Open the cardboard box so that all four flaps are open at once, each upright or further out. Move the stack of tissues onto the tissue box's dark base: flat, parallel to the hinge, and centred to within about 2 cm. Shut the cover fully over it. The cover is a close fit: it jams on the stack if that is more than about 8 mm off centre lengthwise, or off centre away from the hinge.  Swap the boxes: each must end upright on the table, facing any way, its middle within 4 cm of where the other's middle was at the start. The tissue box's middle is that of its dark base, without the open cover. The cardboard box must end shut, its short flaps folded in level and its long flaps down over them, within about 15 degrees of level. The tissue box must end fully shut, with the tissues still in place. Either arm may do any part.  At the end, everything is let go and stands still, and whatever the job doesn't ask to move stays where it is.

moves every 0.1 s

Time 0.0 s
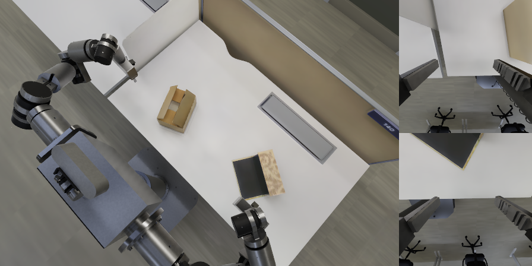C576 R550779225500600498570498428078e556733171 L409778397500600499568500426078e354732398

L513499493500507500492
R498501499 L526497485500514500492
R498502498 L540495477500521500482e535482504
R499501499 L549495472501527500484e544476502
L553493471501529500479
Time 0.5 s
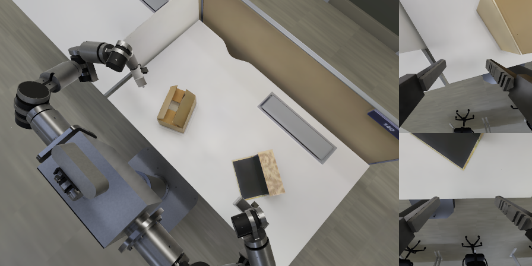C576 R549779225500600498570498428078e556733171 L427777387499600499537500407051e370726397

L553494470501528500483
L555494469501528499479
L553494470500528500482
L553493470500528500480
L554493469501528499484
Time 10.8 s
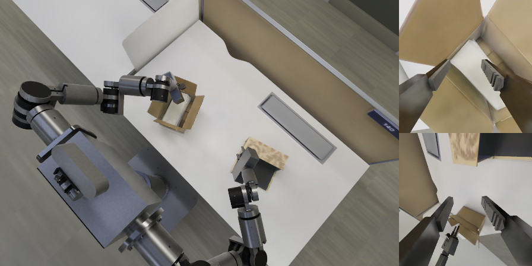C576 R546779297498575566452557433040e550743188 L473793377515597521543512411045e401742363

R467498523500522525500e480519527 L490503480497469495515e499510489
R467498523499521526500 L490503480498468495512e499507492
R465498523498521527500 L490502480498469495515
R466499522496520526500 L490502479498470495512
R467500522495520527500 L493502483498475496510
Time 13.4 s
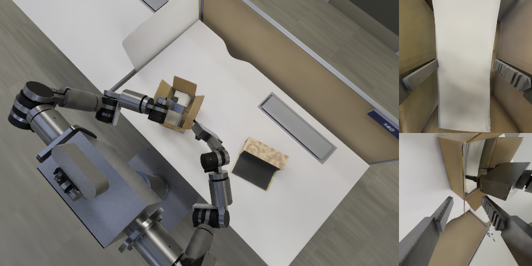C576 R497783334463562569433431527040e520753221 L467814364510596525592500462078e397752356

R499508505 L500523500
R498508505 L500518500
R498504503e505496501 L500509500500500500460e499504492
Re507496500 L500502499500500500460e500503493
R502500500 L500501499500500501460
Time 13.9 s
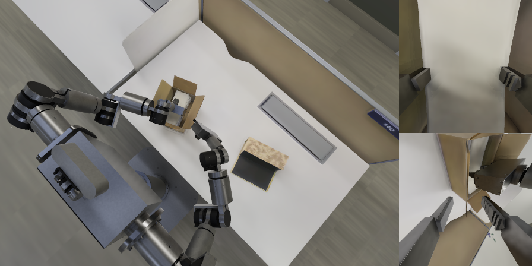C576 R496786336464563569433431527040e521752221 L467820365510596525592500462066e395754354

L500501500500501501460
L500500500500501500460
hold
hold
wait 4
R495506506 L500485500
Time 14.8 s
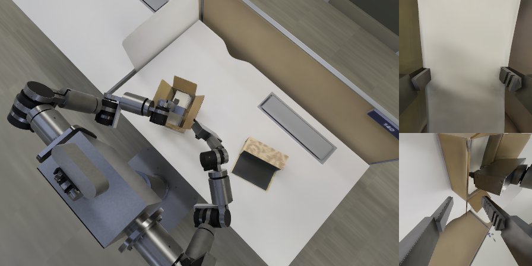C576 R497787336464563569433431528040e520752222 L467819364510596525592501461066e396753354

R490513512500501501500 L499469500
R488514515 L500459500
R489515516e496491512 L500455500
R490513515e499489512 L501449501
R493511513 L501445501
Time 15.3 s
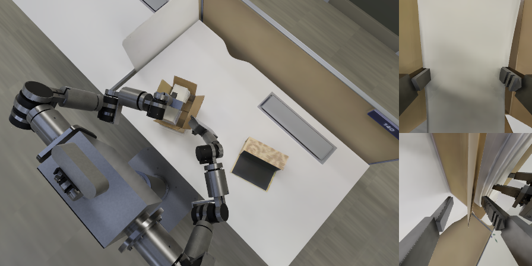C576 R492795344465563569434431529040e518749227 L466796365509596525592501461066e400747357

R495505507501499501460 L501440500
R498500502501499501460 L501438500e519465516
R500500500500500500482 L501450500e515465519
Re510494500 L501461501
Re510494500 L501480501
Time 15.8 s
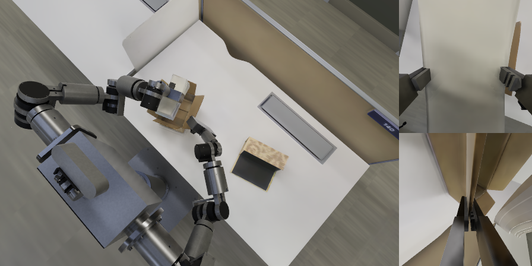C576 R490795345463562569434430527003e518747229 L466770365509596525592501461066e408734362

L500496501
hold
hold
hold
hold
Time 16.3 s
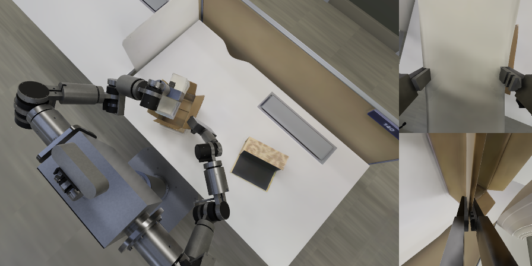C576 R491795345463562569434430527003e518747229 L466769365510596526592501461066e409733362

hold
hold
hold
R503498485499495496498
R506496470497490493498
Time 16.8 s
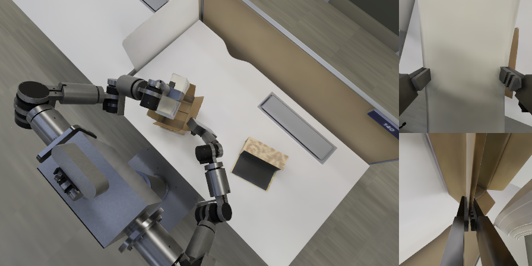C576 R491794341462564567430433525003e522747226 L466769365510596526592501461066e409732362

R511497457497486490498
R513497448497483488498 Le498488515
R513498445498483488498 Le497485518
R514499445498484488498
R515499446499485489498 L498500500500507500490
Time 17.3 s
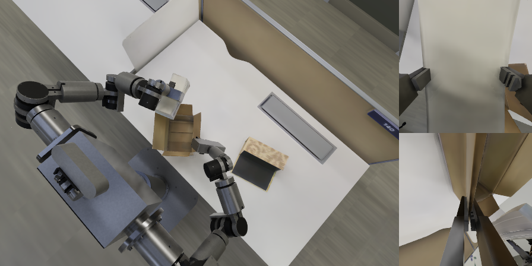C576 R497792313459575552413451502003e536747212 L467769365511596525591500459066e407730366

R517499447500486490498 L495500499500515500490
R520500448500489491498 L493501500500518500490e485491528
R521500448500491493498 L492501500500519501490e484489529
R525500449500493494498 L491501501500519501490
R528500451501494496498 L491502500499519501490
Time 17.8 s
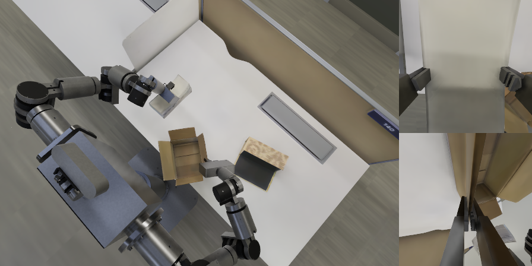C576 R508792285461581545408465484003e546746191 L464768365520596520571500429066e401730375

R532501453500496498498 L490502500499519501490
R534501456 L490502499500519501490
R535500456 L490503498500519501490
R536501457 L490503498499518501490
R537501457e499491457 L489503499499518502490e487501510
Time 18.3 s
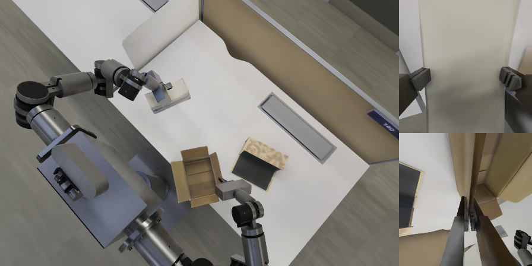C576 R526792262461581544408466481003e550740166 L461768365526596512540501408066e394730382

R536500457e497490460 L489502498499519502490e487502509
R535500458 L489502497499519502490
R536500458 L489502497499519502490
R536500459 L489502497499519502490
R537501458 L489502497498518502490
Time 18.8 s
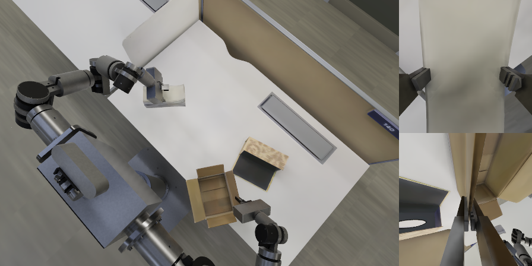C576 R545792239461581543408466481003e549733148 L458769365528596502502501400066e388731386

R536501458 L489502497498517502490e489500507
R536500458 L489502497499517502490e491501505
R536499458 L492502496498509502490
R536500459 L495501496
R537500460500501499498 L495501496
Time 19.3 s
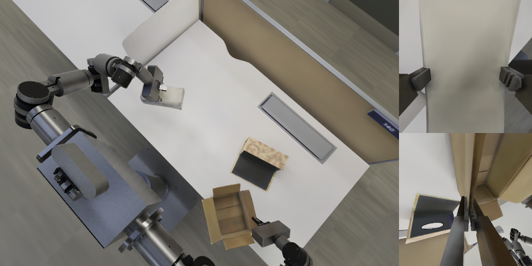C576 R564793215461582543408466482003e547727140 L456769366528596496484501401066e385732387

R538499460 L495501496
R538499463501501495498 L495501496
R540498465502502491498 L497501498
R543498466502504489498 L498501498
R546498467502505487498
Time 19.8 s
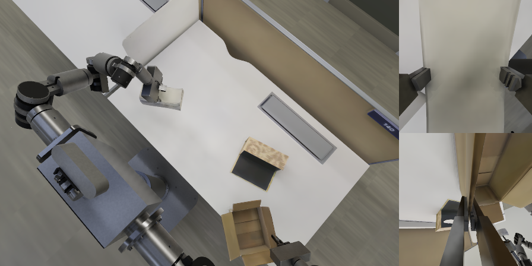C576 R587792195475585547403480485003e547723136 L455769365526596495484499401066e385731388

R536500475502503488498
R528500481501503490498
R514500490500502495529
R503500497500500499529 Le501504497
R500500500500500500513 Le501504497
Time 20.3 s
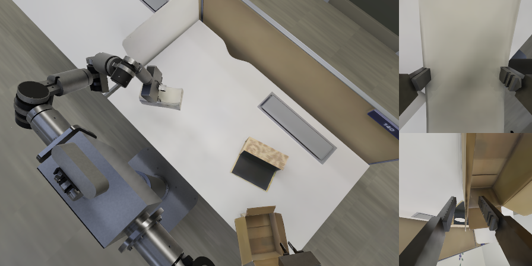C576 R597791189487586549401492488032e546721134 L454769365526596495485499401066e385731388

hold
hold
hold
R502487494
R503474488
R504469489
